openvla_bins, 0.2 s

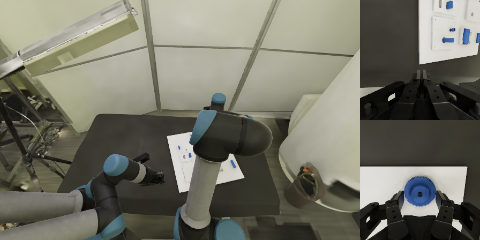R 209 71 1156, -2 66 75, 97 -16 16, 53. L -90 292 815, 50 47 73, 83 -49 -26, 1. Camera 959, 2 -66 -75

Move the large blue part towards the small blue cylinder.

128 131 131 128 128 128 158 128 128 128 128 128 128 0
